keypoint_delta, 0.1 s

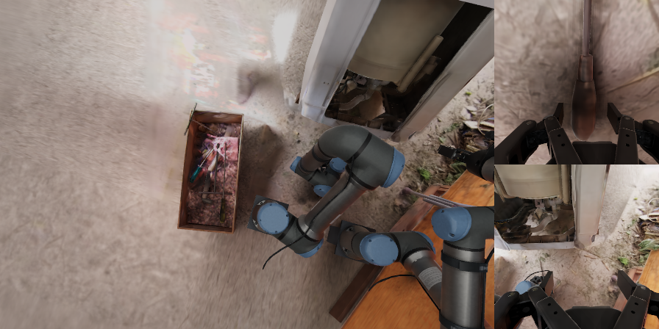R 673 784 177, 14 87 46, 96 -2 -27, 87. L 428 1425 111, 0 96 -26, 100 1 2, 62. Camera 1456, 1 99 17, 100 -1 0

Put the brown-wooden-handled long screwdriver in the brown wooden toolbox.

L500507500495501500504500500
